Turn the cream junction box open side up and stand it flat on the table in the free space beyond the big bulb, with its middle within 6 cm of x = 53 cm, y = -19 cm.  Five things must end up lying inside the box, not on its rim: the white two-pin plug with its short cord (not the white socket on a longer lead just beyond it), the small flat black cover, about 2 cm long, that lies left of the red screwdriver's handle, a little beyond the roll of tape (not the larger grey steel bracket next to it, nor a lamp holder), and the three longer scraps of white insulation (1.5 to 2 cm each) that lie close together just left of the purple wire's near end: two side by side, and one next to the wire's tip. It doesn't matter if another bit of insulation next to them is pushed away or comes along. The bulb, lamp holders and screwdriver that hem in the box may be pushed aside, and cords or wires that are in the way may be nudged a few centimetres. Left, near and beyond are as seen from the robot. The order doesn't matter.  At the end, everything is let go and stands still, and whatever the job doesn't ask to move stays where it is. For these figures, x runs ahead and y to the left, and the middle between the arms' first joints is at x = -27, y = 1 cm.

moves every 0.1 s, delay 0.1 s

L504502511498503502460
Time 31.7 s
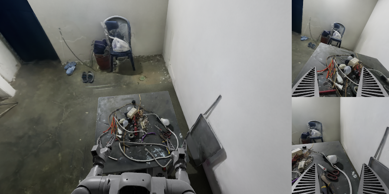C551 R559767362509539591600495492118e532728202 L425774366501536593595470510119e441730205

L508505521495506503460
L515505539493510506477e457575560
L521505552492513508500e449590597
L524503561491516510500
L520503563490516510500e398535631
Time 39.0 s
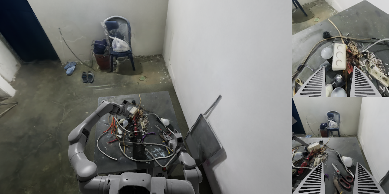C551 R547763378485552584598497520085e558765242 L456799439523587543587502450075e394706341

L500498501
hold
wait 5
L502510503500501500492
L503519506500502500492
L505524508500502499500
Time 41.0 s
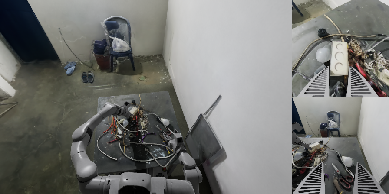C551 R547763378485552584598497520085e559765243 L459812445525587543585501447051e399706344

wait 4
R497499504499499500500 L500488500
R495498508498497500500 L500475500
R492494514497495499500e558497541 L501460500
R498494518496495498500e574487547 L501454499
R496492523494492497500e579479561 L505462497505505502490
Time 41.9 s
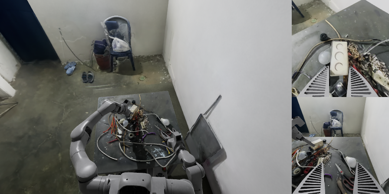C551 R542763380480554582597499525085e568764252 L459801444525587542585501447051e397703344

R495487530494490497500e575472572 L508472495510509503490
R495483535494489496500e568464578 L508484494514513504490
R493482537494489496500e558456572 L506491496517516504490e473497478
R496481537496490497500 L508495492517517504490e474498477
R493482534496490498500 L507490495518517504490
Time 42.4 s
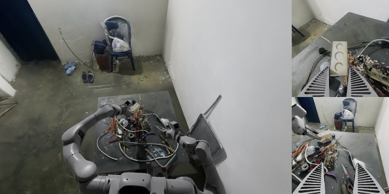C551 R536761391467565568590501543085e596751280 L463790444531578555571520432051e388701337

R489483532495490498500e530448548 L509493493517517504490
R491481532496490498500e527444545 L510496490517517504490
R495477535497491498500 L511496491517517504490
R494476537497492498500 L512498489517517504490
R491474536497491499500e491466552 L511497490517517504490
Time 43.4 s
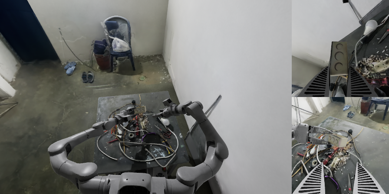C551 R522757416450580532567513573085e599718326 L477780441561542567517576437051e376705322

R481494518497490501500e486472524 L511498491516517504490e503514500
R484495518498491501500 L512501488516517504490
R485500513498493501500 L512498490517517504490
R485502508499494500500 L513497491516518504490
R489502506499495500500 L513497492516517504490
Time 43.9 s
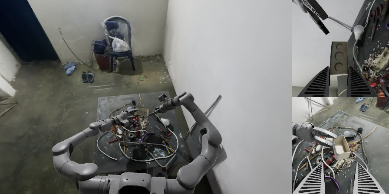C551 R514762421446583515554520582086e591708337 L485776436579527554491594466051e379710325

R492501505499496501500 L513494493517516504490
R496498505 L509496495509510502490
R498496504 L504497499502503500490
R499497503
R499497503
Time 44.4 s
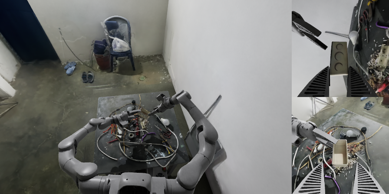C551 R512762422445583512551521584086e587707339 L489774433586523546484597482051e383712329

R500498502
R500499502
hold
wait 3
R494508501
R488516502
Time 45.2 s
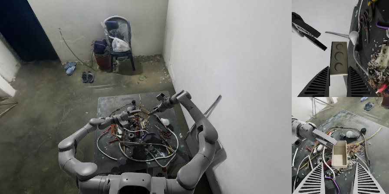C551 R512762422445583513551521584086e587708340 L489774433586523546484597482051e383712329

R484522501501500500500
R481523501
R481520498
R483516498
R489507499
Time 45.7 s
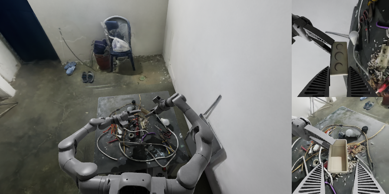C551 R506773424446583514551519584086e583713340 L489774433586523546484597482051e383712329

R494501499
R497498500500501502460
R497498500500501502460
R498499499500500501468
R499498499500500500474
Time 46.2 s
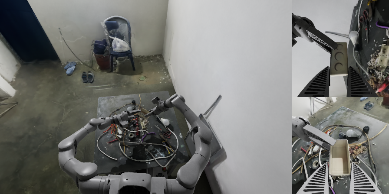C551 R504774424445583514551519584062e583714340 L489774433586523546484597482051e383712329

R499498499500500500474
R499499499500500501474
hold
hold
hold
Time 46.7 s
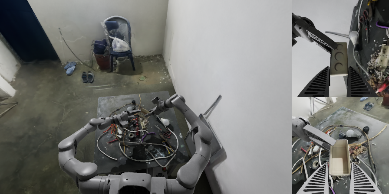C551 R504774424445582515551519584062e583714340 L489774433586523546484597482051e383712329

hold
L500500500499500500530
L500500500499500500530
L500500500500500500523
hold
hold
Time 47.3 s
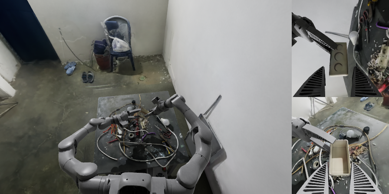C551 R503774424445582514551520584062e583714340 L489774433586523546484597481078e383711329

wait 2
R512500508 L489497494
R525500514 L477494488
R537504524501508497490 L461492480
R540506529502515495490 L450489475
R538509528502521494490 L440491478500492500500
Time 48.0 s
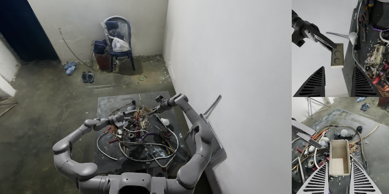C551 R513774430447583519556518581062e584714340 L478771428586522546485597482079e377707323

R535513524502524494490 L436492482500484500500
R534517520502525493490 L432496484499481501500
R533521518501525493490 L431497486500484500500
R516519505499514496490 L458500490499489501500
R514520505499513496490 L459506485497487502500e497506445
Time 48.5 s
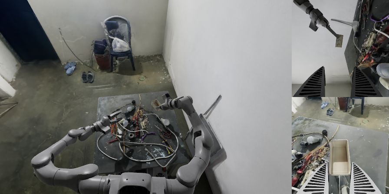C551 R531777445469585543586506551061e582722337 L447763423574519564491598482079e366697303

R525513518502521495490e486514499 L446516472494482501500e495508427
R527519518501524494490e483516499 L423516466493476501500e492523398
R533517524502527493490 L401512461493470501500e493530378
R525527520502522495490 L375508458493464501500e495530363
R511543511501514497490 L345506455493458502500e499525353
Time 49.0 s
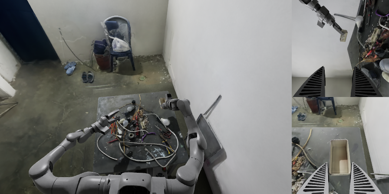C551 R544783456495584554599496515061e574729337 L444760422570516570494598484079e365703290

R507544505500506498490e499513492 L323507454492455504500e503514354
R502543499e504509492 L311511453491454505500e507502363
R505531500 L330516454491460506500e509492388
R504527500 L368519458491469505500e510488420
R502518499 L438524470493485502500e507492462
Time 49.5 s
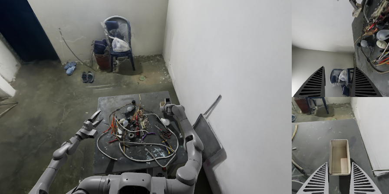C551 R546801458501584554600495507061e571735334 L399756414536518591501598480079e365711257

R502508498 L488514488497497500500
R501503499 L500503498
R501503499
R501503499
R501502499
R501502499
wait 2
R500502500
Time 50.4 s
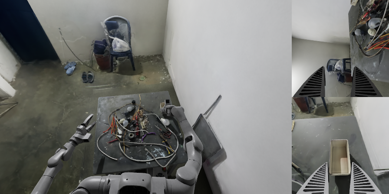C551 R546804458501584554600494507061e571736333 L389761409529523593502597476079e366709248

R500503500
R500504500
R500505500
R500505500
R500504500
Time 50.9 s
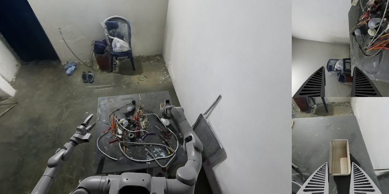C551 R547805458502584554600494507061e571737333 L389761409529523593502597476079e366709248

R499504500
R499504500
R499504500
R500504500
R500505499
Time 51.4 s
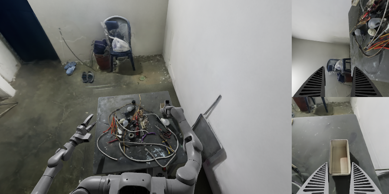C551 R546807458501584554600494507061e570737333 L389761408529523593502597476079e366709248

R500507498
R500500500
R500500500500500500490
R500500499
hold
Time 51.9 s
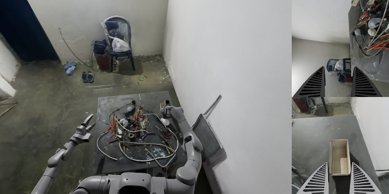C551 R546807459501584555600494507061e570737333 L389761408529523593502597476079e366709248

hold
hold
R500500499500500500519
R500500499500500500519
R500500499500500500517
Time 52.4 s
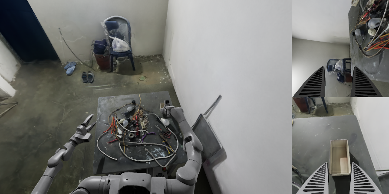C551 R546807459502584555600494507069e570737333 L389761408529523593502597476079e366709248

hold
hold
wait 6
R501488494
R501477488
R495470474497500499460
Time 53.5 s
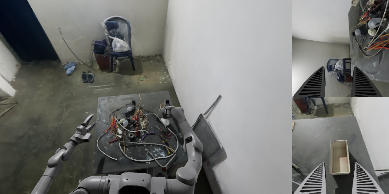C551 R546801456501583555600494506078e572737333 L389761408529523593502597476079e366709248

R488467463495499499460
R472480456490498499460
R461496451486498498475
R465493456486500497484e544421524
R472486456485504497500e534403529
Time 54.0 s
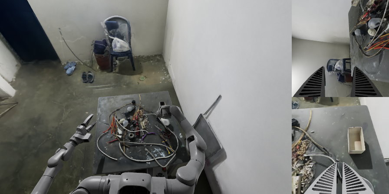C551 R530796437499591541599496513010e576731334 L389761408529523593502597476079e366709248

R471486450483505496500e514405531
R469485447482505496500e495411530
R465482450483504496500e479422528
R459479459487502496500e467438524
R462480477495491497500
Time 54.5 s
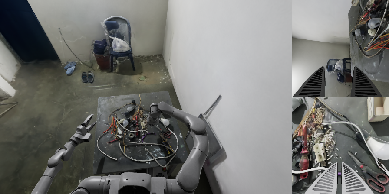C551 R512797409503599511599496511009e578701345 L389761408529523593502597476079e366709248

R469491479498481498500
R476499474497476498500
R478501475498474498500e479484506
R477503477499474499500e478483506
R480505480499474498500
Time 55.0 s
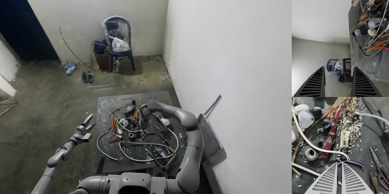C551 R494794395502600506587496549009e565692350 L389761408529523593502597476079e366709248

R482512478498474497500
R481517478498474498500
R484519480498478499500
R488519482497482498500
R494512490498490499500e487502501
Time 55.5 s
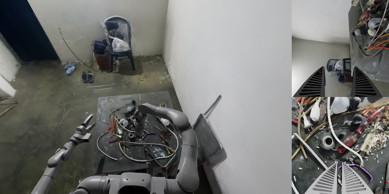C551 R486800386503600504562495578009e556694352 L389761408529523593502597476079e366709248

R498505495499497500500e496495501
R502500505
R501500504
R502501503
R502501503
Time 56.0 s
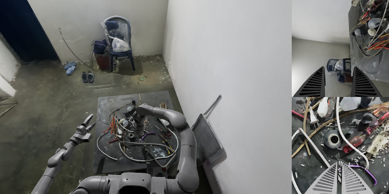C551 R485802383503600502557497582009e554695352 L389761408529523593502597476079e366709248

R501500502
hold
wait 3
R498510502
R497520505
R497521502
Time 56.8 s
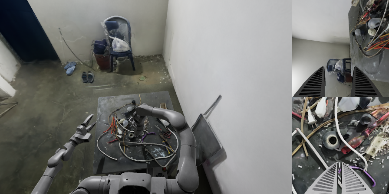C551 R485804385503600504557495582009e553696352 L389761408529523593502597476079e366709248

R498518499e491503500
R499516499e493499500
R497511503
R498511502
R500513500
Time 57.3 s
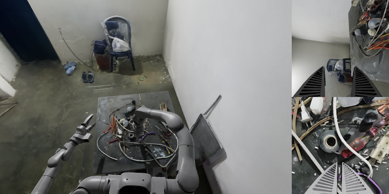C551 R484813385503600503557496582009e550698352 L389761408529523593502597476079e366709248

R500509499
R500504499e497499500
Re497497500
R499498500
R498499499
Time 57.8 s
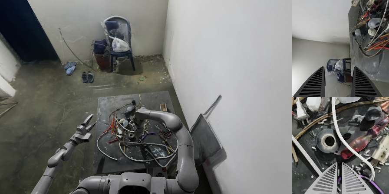C551 R484815386503600504557495582009e550699352 L389761408529523593502597476079e366709248

R499500498
hold
hold
hold
hold
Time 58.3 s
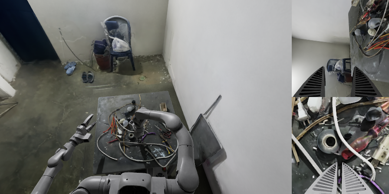C551 R484815385503600503557496582009e550699352 L389761408529523593502597476079e366709248

hold
R500501499500500499500
R500503498
R501503498
R501503499
R500503499
R500503500e498494501
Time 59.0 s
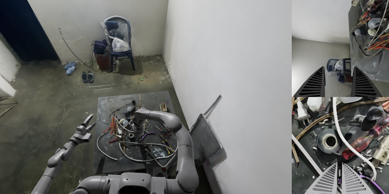C551 R484816385504600503557496582009e549699352 L389761408529523593502597476079e366709248

Re498494501
R498498502
R499499501
hold
hold
R499500501
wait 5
R500501501
hold
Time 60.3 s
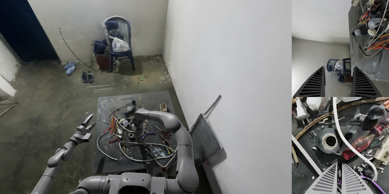C551 R484817385504600503557496582009e548698352 L389761408529523593502597476079e366709248

hold
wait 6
R500501499501500500500
hold
hold
hold
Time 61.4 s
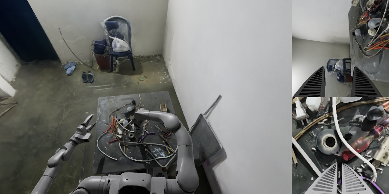C551 R484817385504600504557495582009e549698352 L389761408529523593502597476079e366709248

hold
R500499499
R500498499
R503498497
R505499495
R503499497
R503499498
R505498497
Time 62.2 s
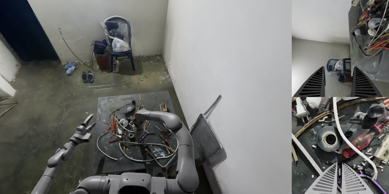C551 R485817384504600504557495582009e550698352 L389761408529523593502597476079e366709248

R504498497
R503499498
R502499498
R501499499
R500500500
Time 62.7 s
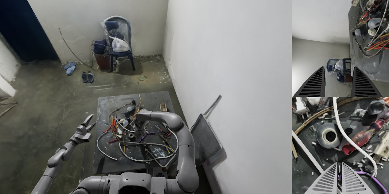C551 R487817383504600504557495582009e552697352 L389761408529523593502597476079e366709248

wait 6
R500501500
hold
hold
hold
hold
hold
R500501500500501500491
R500501500500501500491
hold
hold
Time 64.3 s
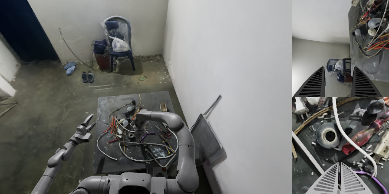C551 R487817383504600504557495582003e553697352 L389761408529523593502597476079e366709248

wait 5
R500486500
R500473500
R505461508502502501497
R508455516504505502497
R515458526506508503497
R517463534507510505497
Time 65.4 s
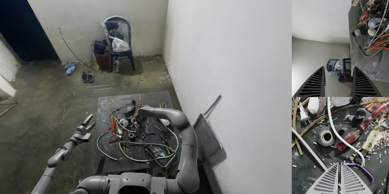C551 R491803386503600506562493578003e558689352 L389761408529523593502597476079e366709248

R520471538508512505497
R522478540508513505497
R525487541508512505497e529505492
R528494541507512504497e527512492
R527498541507512505497
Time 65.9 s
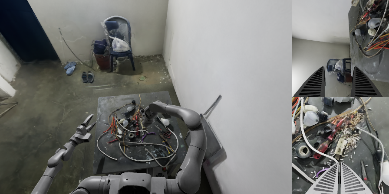C551 R503793406498598520577489563003e573684348 L389761408529523593502597476079e366709248

R527498542507512505497
R526497542507511505497
R525497542508511504497
R526497542508512504497
R528498542507512504497e511517494
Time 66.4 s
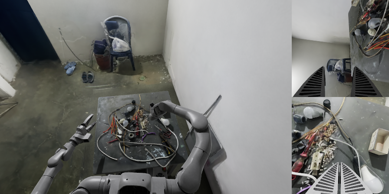C551 R517792426497594533589488544003e582689345 L389761408529523593502597476079e366709248

R528498543507512504497e509519495
R529500541507512504497
R528499541507512504497
R526497542508511505497
R526497543508511505497
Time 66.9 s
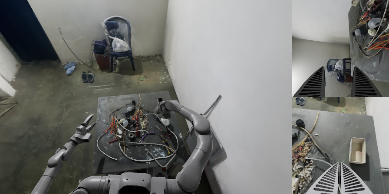C551 R532791447499589545597490523003e585697343 L389761408529523593502597476079e366709248

R526498542507512505497
R522506537506509503497e490521502
R517515531504506502497e485524503
R512524518501503502497
R506522513
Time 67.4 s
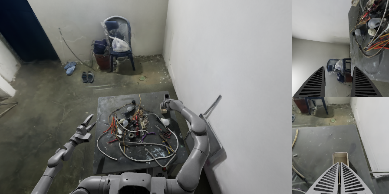C551 R545795465502584554600494506003e581704343 L389761408529523593502597476079e366709248

R501512508
R499505502
hold
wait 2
R499508502500498499497
R498516505500497499497
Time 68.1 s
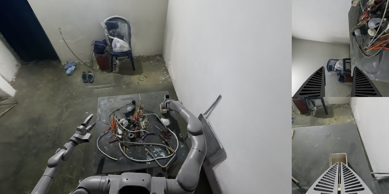C551 R546799468501584554600494506003e577708344 L389761408529523593502597476079e366709248

R498519504500497500497
R497518504500497500497
R499510502
R498504500
R499500500500500500514
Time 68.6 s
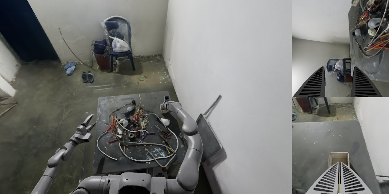C551 R545806470499584554599494511003e573712345 L389761408529523593502597476079e366709248

R500500500500500500508
R500500501500500500506
hold
hold
hold
